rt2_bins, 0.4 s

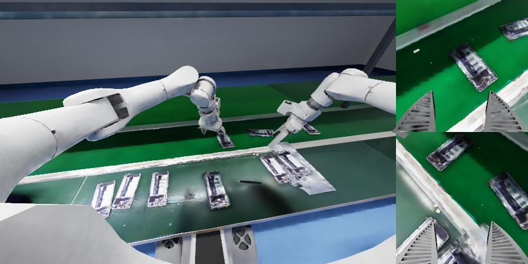R 366 -352 80, 20 32 -92, 85 -53 0, 100. L 386 -42 96, 43 -18 -89, -40 -92 0, 99. Base. Camera -235 26 572, 81 2 -59, 2 -100 -1

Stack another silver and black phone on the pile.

0 128 128 128 128 128 128 41 137 126 124 125 123 144 42 128 128 128
